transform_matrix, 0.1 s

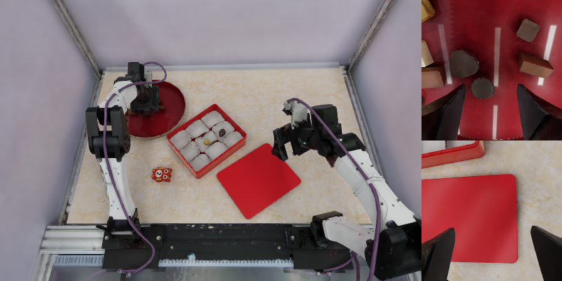R 265 -197 167, 53 46 -71, 54 -83 -14, 88. L 507 311 31, 40 0 -92, 1 -100 1, 61. Camera -158 16 959, 49 3 -87, 1 -100 -3
right matrix: 0.655 0.536 0.533 0.265 0.302 -0.832 0.465 -0.197 0.692 -0.144 -0.707 0.167; gripper: 0.088
left matrix: 0.916 0.005 0.401 0.507 0.008 -1.000 -0.005 0.311 0.400 0.008 -0.916 0.031; gripper: 0.061

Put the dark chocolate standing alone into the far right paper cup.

right matrix: 0.656 0.536 0.531 0.265 0.303 -0.832 0.466 -0.197 0.692 -0.144 -0.708 0.167; gripper: 0.089
left matrix: 0.922 0.007 0.387 0.505 0.010 -1.000 -0.004 0.316 0.387 0.008 -0.922 0.016
